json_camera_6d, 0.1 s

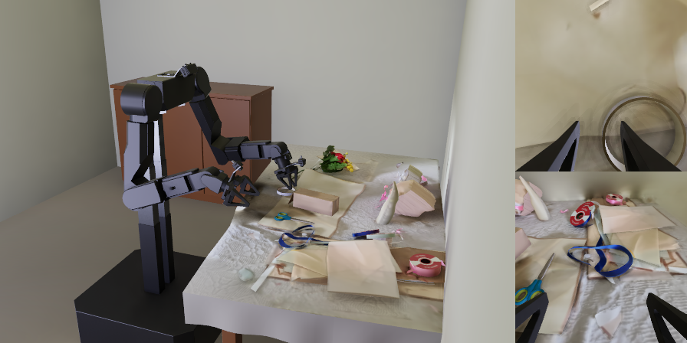R -21 94 1667, 88 45 -18, -34 32 -88, 99. L 152 61 2087, 36 93 10, -54 30 -79, 40. Camera 795, 0 -94 -34
{"right": {"position": [-0.021, 0.094, 1.667], "rotation": [0.340, -0.836, -0.431, -0.344, 0.317, -0.884], "gripper": 0.099}, "left": {"position": [0.152, 0.061, 2.087], "rotation": [0.763, -0.226, -0.605, -0.538, 0.297, -0.789], "gripper": 0.040}}

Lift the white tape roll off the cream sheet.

{"right": {"position": [-0.022, 0.095, 1.668], "rotation": [0.340, -0.836, -0.431, -0.344, 0.316, -0.884], "gripper": 0.099}, "left": {"position": [0.150, 0.063, 2.086], "rotation": [0.767, -0.225, -0.601, -0.537, 0.288, -0.793], "gripper": 0.040}}
